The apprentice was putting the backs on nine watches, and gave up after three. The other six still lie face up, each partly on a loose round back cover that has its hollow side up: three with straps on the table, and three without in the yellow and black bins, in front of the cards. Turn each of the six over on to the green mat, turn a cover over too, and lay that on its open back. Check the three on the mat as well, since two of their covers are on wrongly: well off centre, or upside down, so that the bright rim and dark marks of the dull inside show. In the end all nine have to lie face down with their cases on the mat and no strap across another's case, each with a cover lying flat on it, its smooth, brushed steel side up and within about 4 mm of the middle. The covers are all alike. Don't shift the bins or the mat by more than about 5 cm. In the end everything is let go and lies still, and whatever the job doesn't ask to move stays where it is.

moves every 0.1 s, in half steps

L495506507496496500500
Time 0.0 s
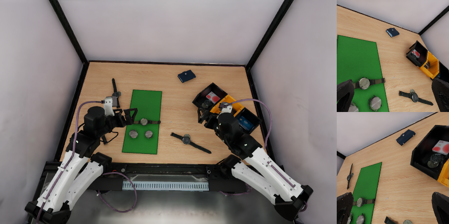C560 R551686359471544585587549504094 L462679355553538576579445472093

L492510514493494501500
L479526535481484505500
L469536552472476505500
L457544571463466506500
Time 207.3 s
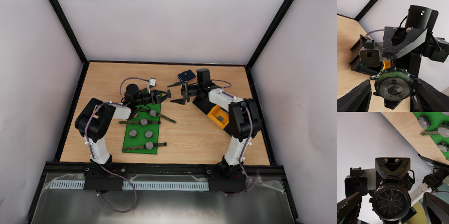C560 R507693389402521496517567428073 L508692387597501526518424438051

R509494504 L493500497
R524494504503500499500 L482502497499500502490
R542494504503502497500 L473506497498498504490
R575500501505514483500 L462516502495492511490
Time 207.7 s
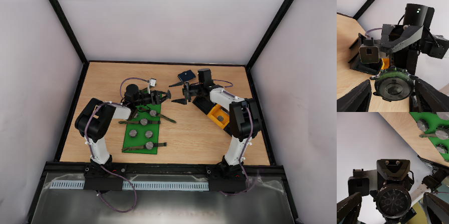C560 R510694390403523497517567427073 L508693386597502525517424438051

R600504494508522471500 L458522508495486517490
R628512480510532450500 L455528520491478531490
R647518471513540432500 L456538527489472541490
R661538462508538414474 L457552534484468554490
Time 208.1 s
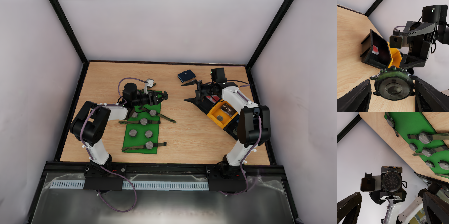C560 R528693391411542517519568429069 L504696387594514530530425441051

R671562455500534402474 L457562540483468562490
R678580453488522395483 L457564545483472571490
R682580453481512390500 L455566540483478575490
R686566455475496390500 L451570534481486581490
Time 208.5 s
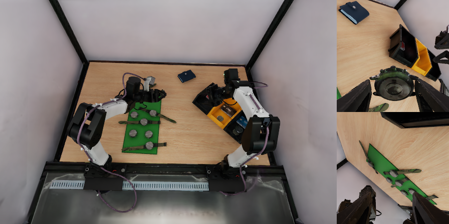C560 R553701387442577527537554424048 L499702395582541540557435450051

R688560451468486389500 L448576526479492587490
R676568448460478399500 L449588518473502591490
R665572443455474405500 L449604509467508595490
R628568448461476427500 L444604498463518597490
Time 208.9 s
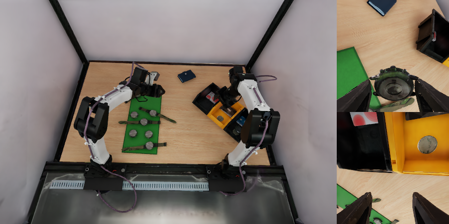C560 R576710384480597511559521422048 L496709403561570537577457454051

R598558459469480446500 L440598494463524597490
R563540470480486465500 L436588488462532597490
R539532475485492479500 L433580485460538596490
R523524477488496486500 L431578478458540591490
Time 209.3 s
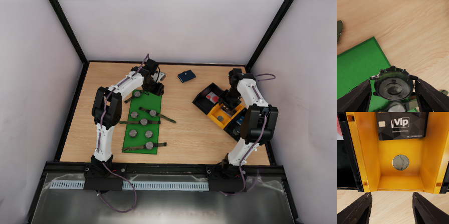C560 R584715382496600503567505426048 L493719409533592522583483446051

R516522478490498492500 L430576471455542585490
R514518482492498492500 L433572459457534571490
R511516483492500494500 L438566452463528558490
R511514483492500494500 L446546449470518541490
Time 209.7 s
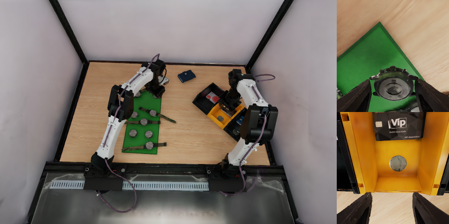C560 R585715381497600503567504426048 L489731410508599506576498435051

R511514485492500494500 L457528454478512527490
R509512484493500495500 L466508466486506518490
R507510488494500498500 L475500472490504513490
R504504491 L475498472488502512490
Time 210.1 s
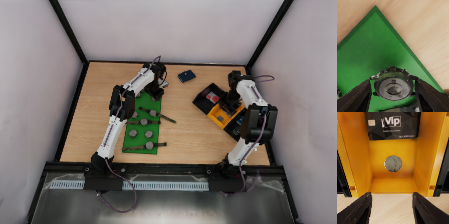C560 R586717379499600500567501426048 L487733409504600503574499433051

L477498473489502511490
L477498471489502511490
L477498471489502511490
L479500472489502511490
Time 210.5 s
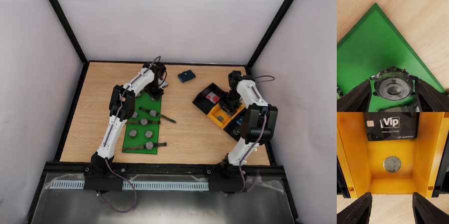C560 R586717379499600500567500426048 L486733408502600502574500432051

L482498475490500509490
L486498481493500506490
L492496488
L498496495
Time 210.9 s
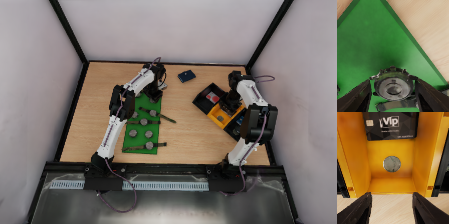C560 R586717379499600499567500426048 L484734405498600498574500432051

L502492501
L505490504
L504490506
L504490506
L504490506
L504490506
L504490506
L503492503
L503492503
L503492503
L501492503
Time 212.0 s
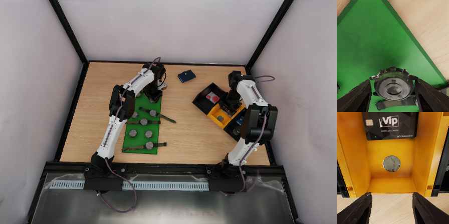C560 R586717379499600499567500426048 L484733405498600498574500432051

L502496501
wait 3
R499504502 L499504502
R499510502 L499506502
R499528502 L499516502
R499544502 L499526502
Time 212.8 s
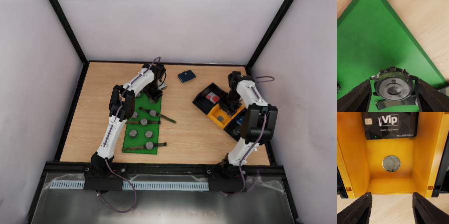C560 R586719378499600499567500426048 L484733405499600498574500432051

R498560504 L499536502
R498568510503500499500 L497544501
R498572514 L498540504
R499574517 L498536504
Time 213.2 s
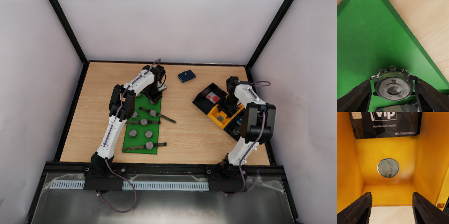C560 R586727377499600497567499426048 L484737405499600499574500432051

R499566517 L498528504
R499558517 L497528501
R499550517 L497524501
R499548513 L496522498
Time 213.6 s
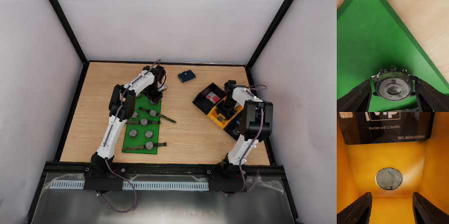C560 R586734378499600498567499426048 L484738406499600500574500432051

R498542510 L496522498
R499538508 L494522498
R498532510 L496518498
R499528508 L496514498
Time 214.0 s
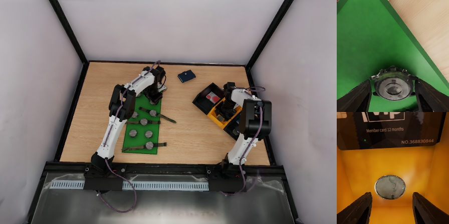C560 R586738379499600499567500426048 L484739405499600499574500432051

R498524506 L498512499
R498520504 L496510498
R499518502 L496508498
R497518501 L496508498
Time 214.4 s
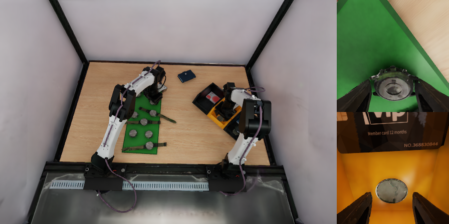C560 R586739379499600500567501426048 L484739405499600499574500432051

R498516499 L496508498
R498516499 L496508498
R498514499 L498508499
R497508501 L498508499
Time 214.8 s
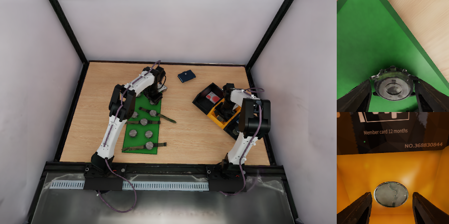C560 R586741379499600499567500426048 L484739405499600499574500432051

L499506497
L499506497
L499506497
L498506499
L498506499
L499504497
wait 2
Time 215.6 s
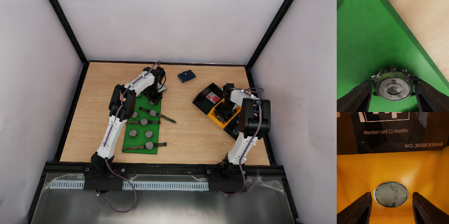C560 R586741379499600499568500426048 L484740405499600499574500432051

R499502502498502499484 L500502500497500501514
R499502502498502499484 L498502499497500501514
R500502500498502499490 L500502500497500501512
R500502500498502499494
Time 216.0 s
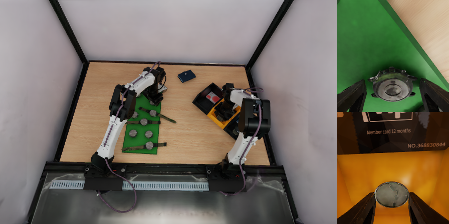C560 R586741379499600500568500426039 L484740405499600498573499432064

R502502501498502499494
R502502501498502499494
R502498501498502499504 L500496500
R500494500 L500494500
